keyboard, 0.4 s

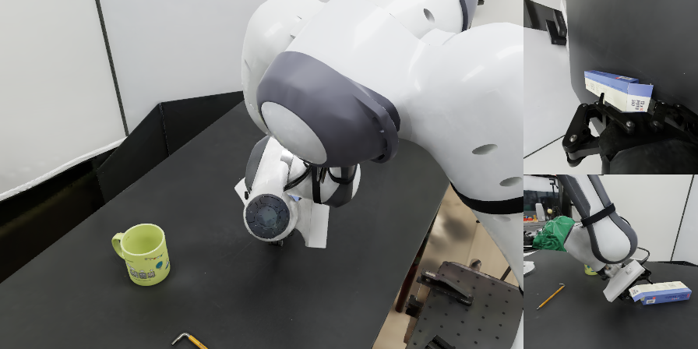R 45 709 753, 11 66 74, -10 75 -65, 88. Camera 751, 0 63 78, 100 0 0

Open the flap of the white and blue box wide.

> r25 w8
